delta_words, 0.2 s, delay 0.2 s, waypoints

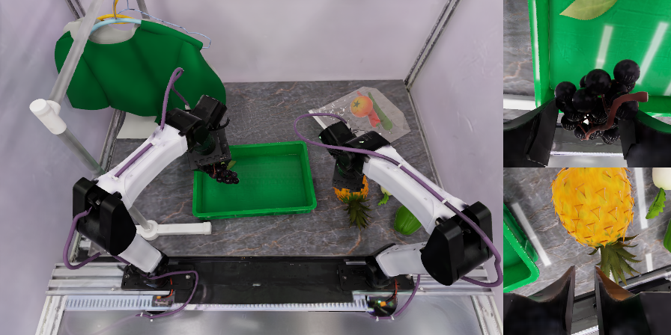R 241 804 399, 23 92 32, 95 -14 -30, 20. L -130 774 461, 3 94 35, 97 -11 22, 62. Camera 942, -3 87 50, 100 3 0

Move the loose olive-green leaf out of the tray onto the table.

R left 130 away 60 tipaway 12 ccw 11 tipleft 3 close 1 L left 60 up 110 near 60 tipaway 17 cw 23 tipleft 3 close 40
